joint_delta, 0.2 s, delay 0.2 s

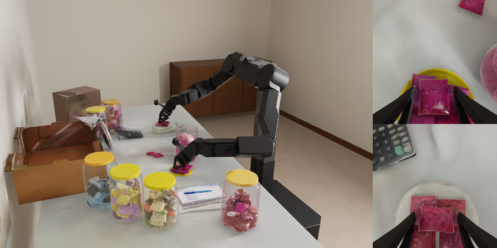R joints -21 52 39 -103 -58 -60 51, 429 -407 69, 49 -24 -84, -44 -90 0, 59. L joints 28 -28 -26 75 37 -36 -53, 505 180 33, 41 -49 -77, -77 -64 0, 54. Camera 981 1630 809, -32 -88 -34, -94 34 0

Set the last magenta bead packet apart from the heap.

R477519508469508481540505 L505494510527524507463502
